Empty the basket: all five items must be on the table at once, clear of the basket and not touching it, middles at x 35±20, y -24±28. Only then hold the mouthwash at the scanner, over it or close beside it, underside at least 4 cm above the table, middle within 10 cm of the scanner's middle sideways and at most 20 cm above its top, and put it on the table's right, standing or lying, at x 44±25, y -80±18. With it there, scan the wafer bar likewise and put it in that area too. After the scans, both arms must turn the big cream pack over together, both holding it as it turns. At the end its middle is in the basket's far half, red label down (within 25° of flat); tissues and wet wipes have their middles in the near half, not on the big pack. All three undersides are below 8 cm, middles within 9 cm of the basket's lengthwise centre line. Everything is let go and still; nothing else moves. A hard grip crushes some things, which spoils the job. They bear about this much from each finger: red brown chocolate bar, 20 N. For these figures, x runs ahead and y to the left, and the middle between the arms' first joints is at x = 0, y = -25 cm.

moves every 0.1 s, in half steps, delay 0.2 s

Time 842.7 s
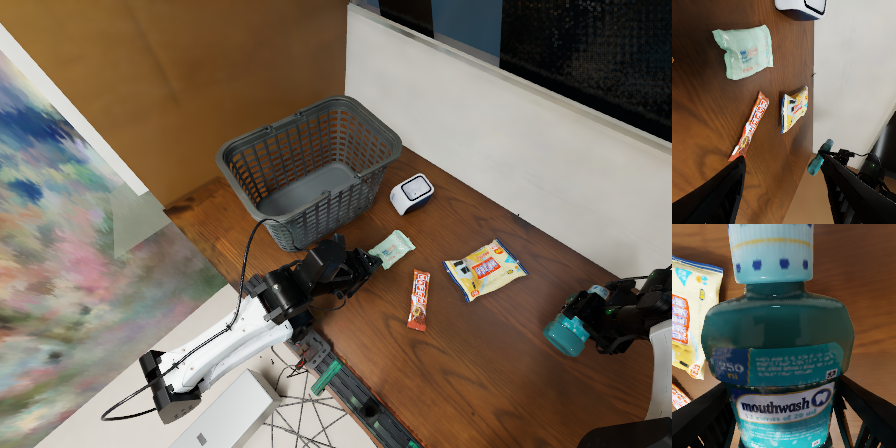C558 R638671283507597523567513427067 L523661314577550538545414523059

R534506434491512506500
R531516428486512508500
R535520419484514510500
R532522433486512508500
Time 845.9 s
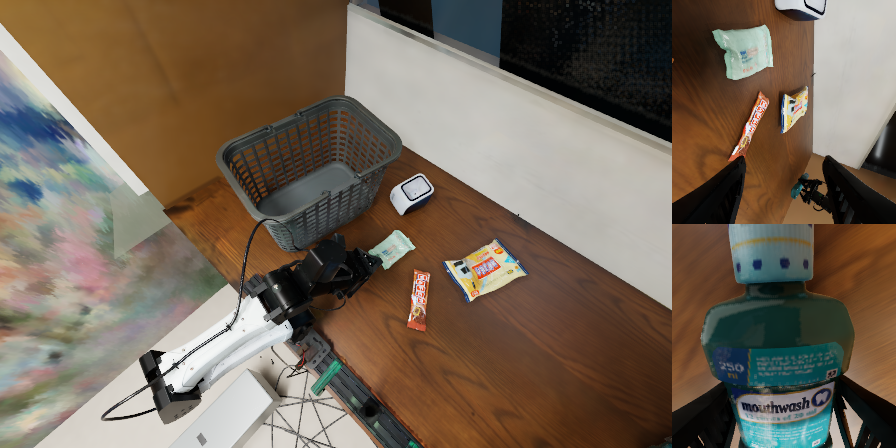C558 R683695220512599504532500405067 L523661314577550538545414523059

R465556487494500517500
R465556487494500517500
R463552488494500517500
R462548487494500517526
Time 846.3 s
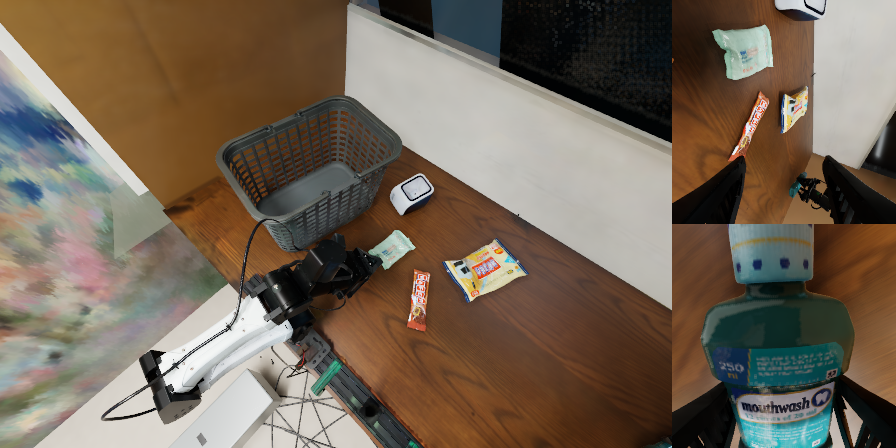C558 R683698220512599504532500405067 L523661314577550538545414523059

R461544488494500517526
R459542487494500517515
R459542487495500518500
R458542485495500518500
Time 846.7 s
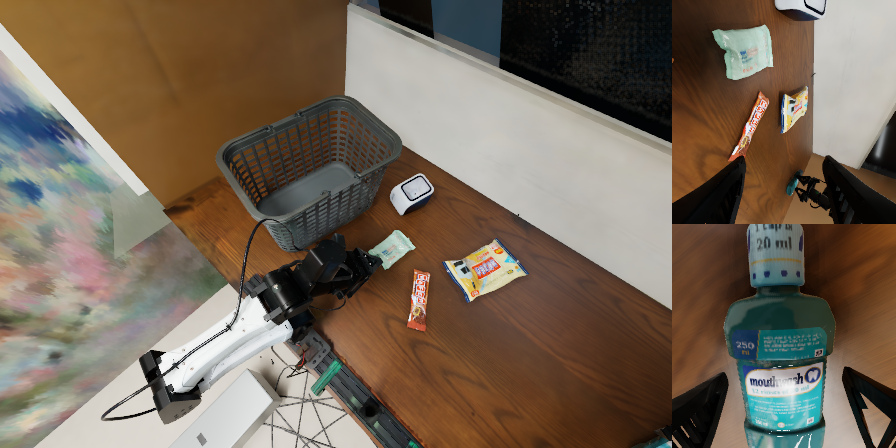C558 R684698220512599504532500405092 L523661314577550538545414523059

R459542487495500518500
R463536488495500515500
R475526491497500511500
R485518493497500508500
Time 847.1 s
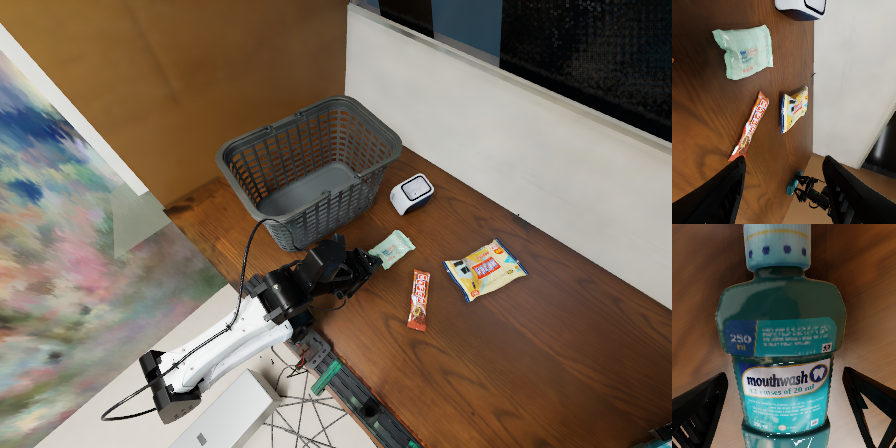C558 R680701219507600504532501405092 L523661314577550538545414523059

R492512494
R496506496
R500502497
hold
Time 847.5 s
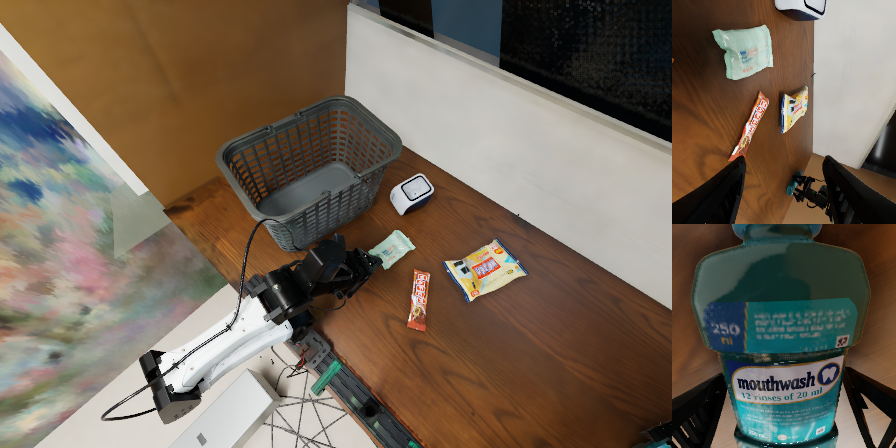C558 R679703219505600503532501405092 L523661314577550538545414523059

hold
R507480499
R514460500
R525424503
R532396505503502489500
R511386523502498487500
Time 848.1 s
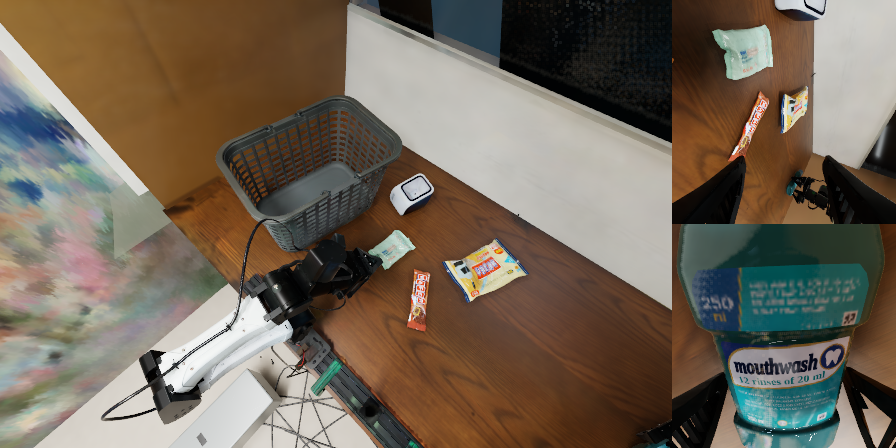C558 R677700218499600502532502405092 L523661314577550538545414523059

R489386541502494490500
R461384566500490492480
R455368591503486486480
R475382575505490482490
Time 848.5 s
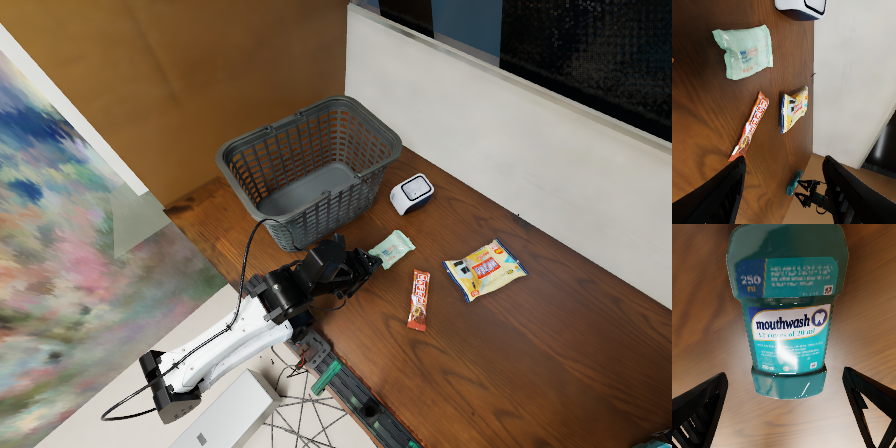C558 R671689222492600499536502407078 L523661314577550538545414523059

R475400563505492482500
R471420556505494485500
R455422557503492489500
R460430550503494489500
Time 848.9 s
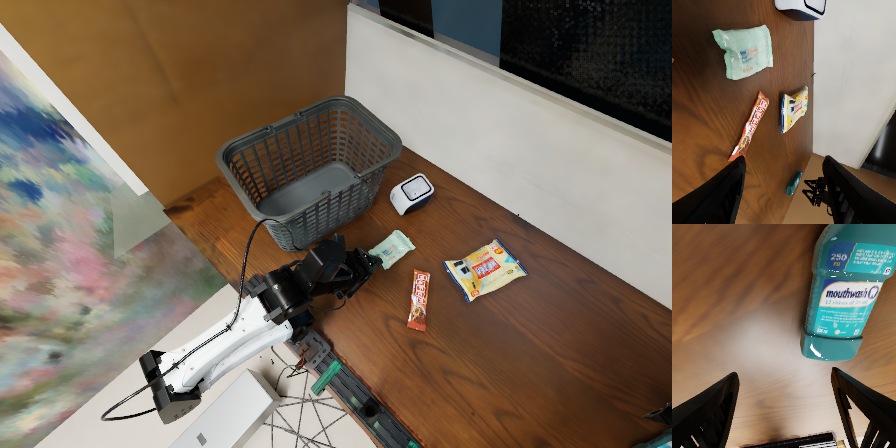C558 R665680232493600498543501410073 L523661314577550538545414523059

R454436553503492489500
R447442551503492492500
R435442554502490493500
R451444547504492490500
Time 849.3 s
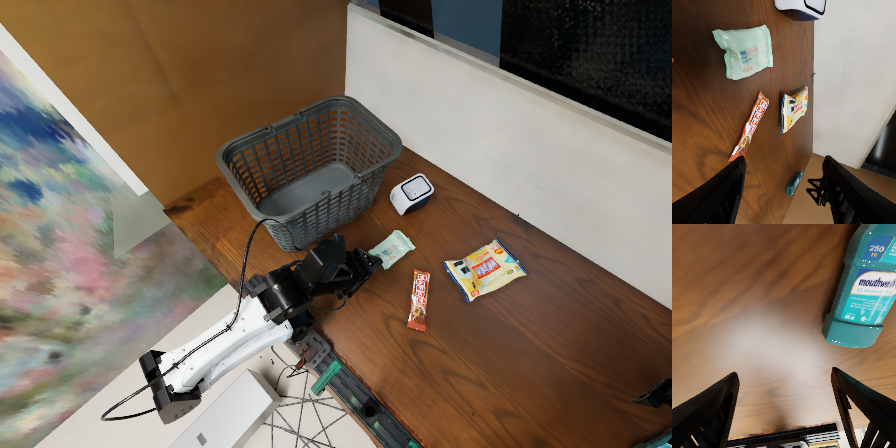C558 R658676239493600497548501412073 L523661314577550538545414523059

R448446547504492490500
R441450549504490490500
R434452553504488493500
R447452546506490492500
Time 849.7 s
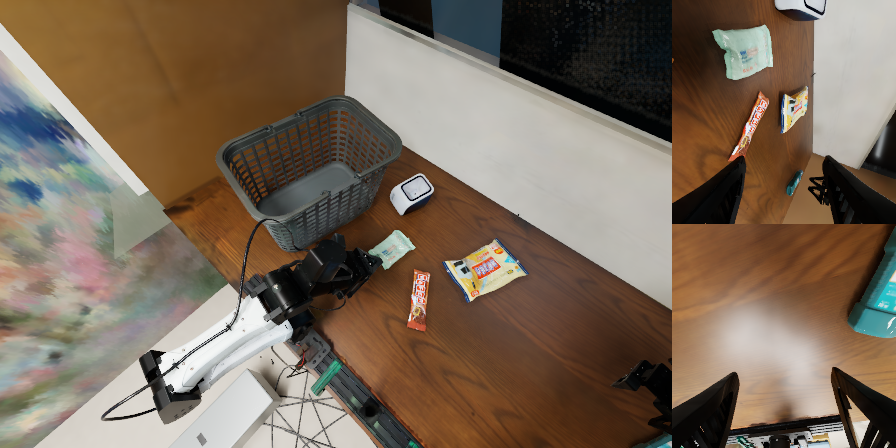C558 R649673246492600495555501416073 L523661314577550538545414523059

R446454544507490490500
R438458546507490490500
R430456554507488490500
R445458547507490490500
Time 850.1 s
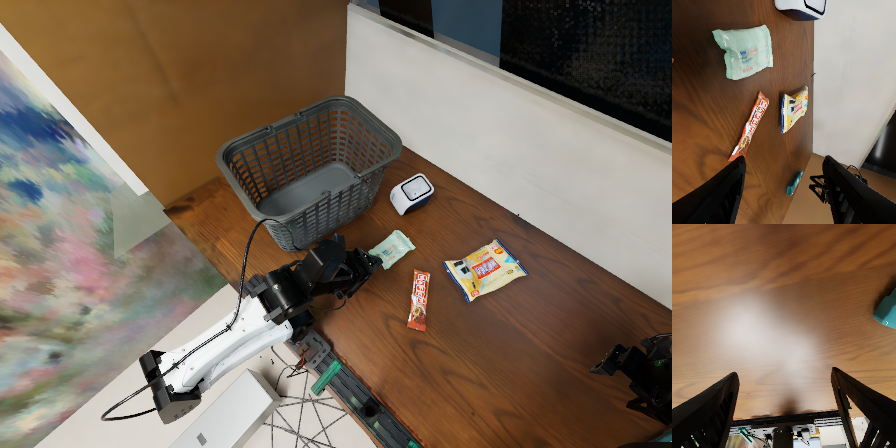C558 R640672253491599494562500421073 L523661314577550538545414523059

R446460544510490490500
R438464546510488490500
R430462548510486490500
R444462546510490490500
